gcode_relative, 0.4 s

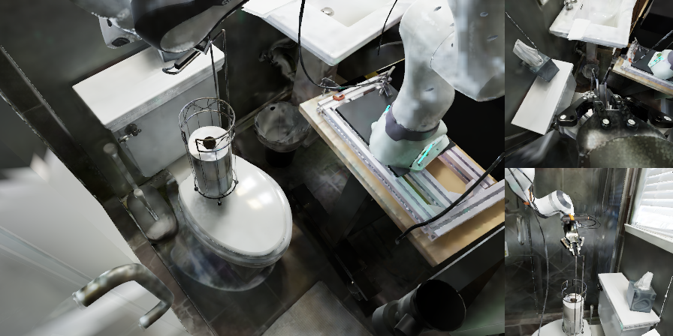R 413 -306 705, -55 -30 -78, -46 89 -2, 26. Camera 601 274 1161, -26 -46 -85, -87 48 0

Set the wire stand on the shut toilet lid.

G91 G1 X23.1 Y7.2 Z-14.6 A-0.2 B0.4 C1.8 S0.0
